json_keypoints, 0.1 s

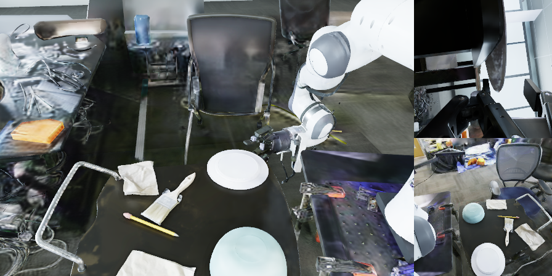R 343 -384 8, 84 53 10, -3 -15 99, 46. Camera 406 464 633, 7 -82 -57, -100 -8 0
{"arm": {"points": [241.6, -448.1, -4.9, 343.5, -379.6, -24.9, 341.5, -389.1, 40.1]}}

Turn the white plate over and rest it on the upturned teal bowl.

{"arm": {"points": [251.2, -440.2, -5.4, 351.5, -369.2, -25.6, 350.4, -379.9, 39.5]}}
